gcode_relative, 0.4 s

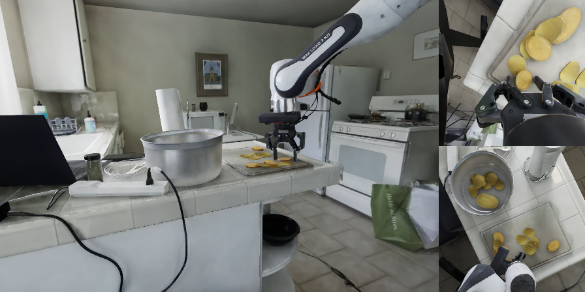R 596 -61 16, -6 0 -100, 98 17 -6, 69. Camera 219 692 243, 67 -71 -21, -73 -68 -3

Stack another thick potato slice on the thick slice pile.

G91 G1 X-2.2 Y0.3 Z-1.5 A0.0 B0.2 C0.0 S55.0
